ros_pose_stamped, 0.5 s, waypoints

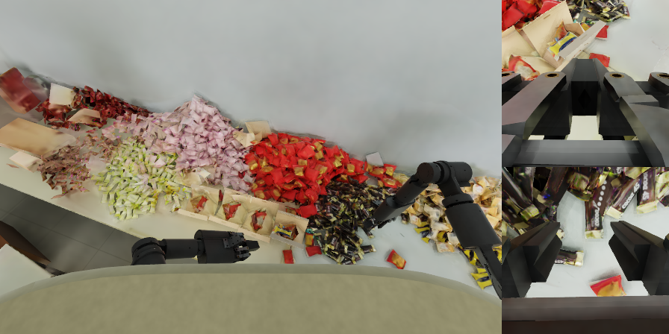R 474 -479 72, 0 -1 -100, 30 -95 0, 45. L 371 -15 153, 25 -72 -64, -94 -33 0, 0. Base. Camera 119 -1 865, 64 -1 -77, 0 -100 1
right_pose: {position: {x: 0.4736, y: -0.4792, z: 0.0719}, orientation: {x: 0.988, y: 0.153, z: -0.002, w: 0.002}}
right_gripper: {position: 0.0445}
left_pose: {position: {x: 0.3712, y: -0.0145, z: 0.1528}, orientation: {x: 0.738, y: -0.525, z: 0.346, w: 0.244}}
left_gripper: {position: 0.0000}
base: {forward: 0.0000, left: 0.0000, turn_left: 0.000}

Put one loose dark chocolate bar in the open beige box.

right_pose: {position: {x: 0.4692, y: -0.4968, z: 0.0166}, orientation: {x: 0.984, y: 0.177, z: -0.001, w: 0.003}}
right_gripper: {position: 0.0334}
left_pose: {position: {x: 0.3713, y: -0.0145, z: 0.1529}, orientation: {x: 0.738, y: -0.525, z: 0.346, w: 0.245}}
